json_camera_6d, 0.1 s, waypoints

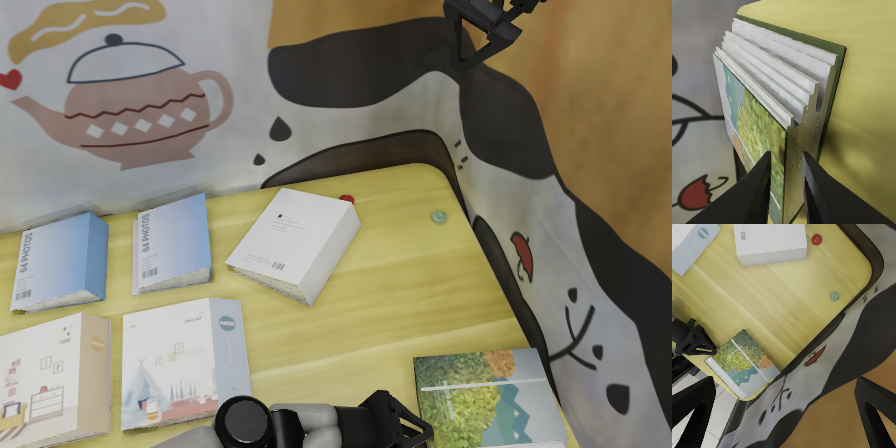R 141 -179 560, -20 50 84, 55 -65 52, 88. L 108 270 749, 84 20 50, -50 62 60, 20. Camera 791, 0 -62 -78
{"right": {"position": [0.141, -0.179, 0.560], "rotation": [-0.809, -0.570, 0.147, 0.554, -0.653, 0.517], "gripper": 0.088}, "left": {"position": [0.108, 0.270, 0.749], "rotation": [0.187, 0.753, -0.630, -0.502, 0.625, 0.598], "gripper": 0.020}}

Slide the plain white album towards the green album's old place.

{"right": {"position": [0.141, -0.179, 0.561], "rotation": [-0.809, -0.570, 0.145, 0.553, -0.654, 0.517], "gripper": 0.090}, "left": {"position": [0.098, 0.271, 0.747], "rotation": [0.184, 0.758, -0.626, -0.507, 0.619, 0.600], "gripper": 0.022}}
